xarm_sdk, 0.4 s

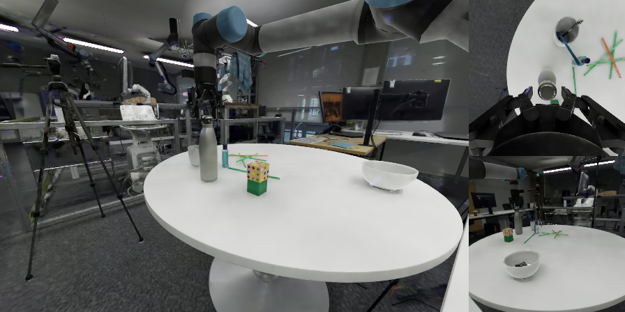R 756 313 253, 0 0 -100, 26 -97 0, 65. Camera 175 566 270, 81 -52 -26, -54 -84 1
arm.set_servo_cartesian([756.0, 313.5, 252.9, 180.0, 0.0, 15.0])
arm.set_gripper_position(649)

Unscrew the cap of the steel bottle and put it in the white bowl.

arm.set_servo_cartesian([755.5, 312.6, 250.4, 179.9, -0.2, 15.0])
